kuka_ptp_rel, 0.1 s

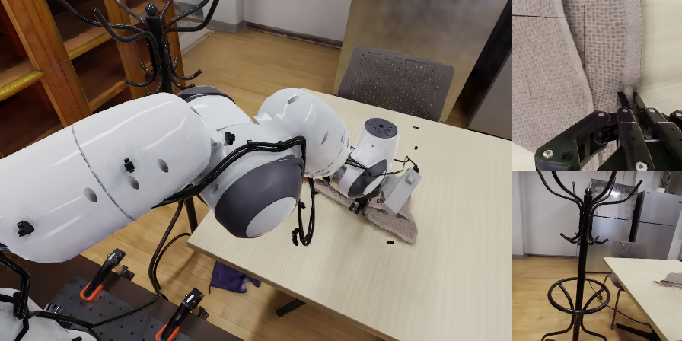R joints -34 76 8 -62 -12 149 -101, 692 -354 32, 18 -6 -98, -95 24 -19, 9. Camera 14 -338 799, 64 31 -71, 43 -90 0

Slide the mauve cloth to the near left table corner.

PTP_REL {A1 0.01, A2 0.04, A3 -0.05, A4 0.02, A5 -0.09, A6 0.00, A7 0.01}
GRIP(0.0)
